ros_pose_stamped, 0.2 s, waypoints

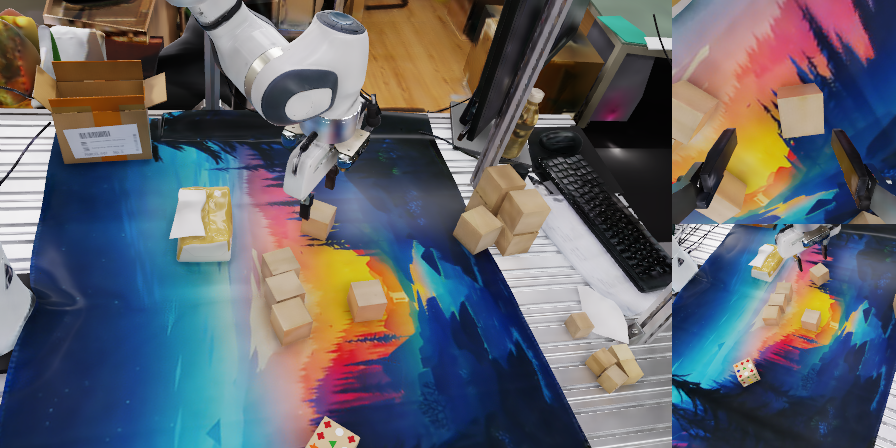R 510 157 99, 3 0 -100, 59 80 1, 80. Camera 324 -537 778, 22 66 -72, 98 -17 14
pose: {position: {x: 0.5097, y: 0.1570, z: 0.0991}, orientation: {x: 0.313, y: 0.950, z: 0.003, w: 0.014}}
gripper: {position: 0.0800}

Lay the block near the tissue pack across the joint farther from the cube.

pose: {position: {x: 0.5238, y: 0.1725, z: 0.0808}, orientation: {x: 0.247, y: 0.969, z: 0.000, w: 0.001}}
gripper: {position: 0.0808}
